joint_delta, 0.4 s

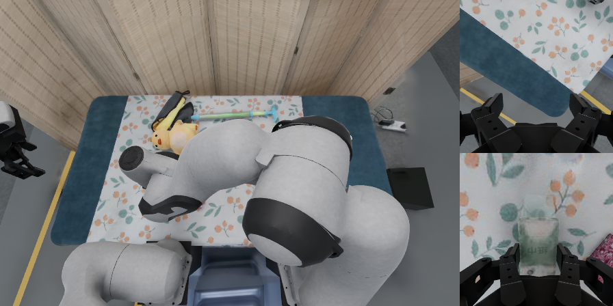R joints 41 27 23 -122 -18 146 24, 253 265 57, 0 0 -100, 12 -99 0, 44. L joints -5 -39 46 -138 28 107 36, 268 563 326, 0 0 -100, -83 -56 0, 85. Camera 64 8 873, 39 1 -92, 1 -100 -1

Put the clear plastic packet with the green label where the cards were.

R547545504573482464517473
